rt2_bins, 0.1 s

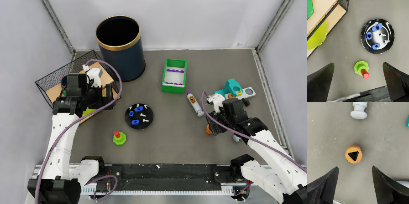R 202 -222 107, 54 27 -80, 49 -87 4, 60. L 259 266 224, 64 -23 -74, -17 -97 16, 88. Camera -157 31 965, 48 3 -87, 1 -100 -3

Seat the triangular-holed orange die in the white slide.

0 128 128 124 129 128 127 91 128 128 128 128 128 128 0
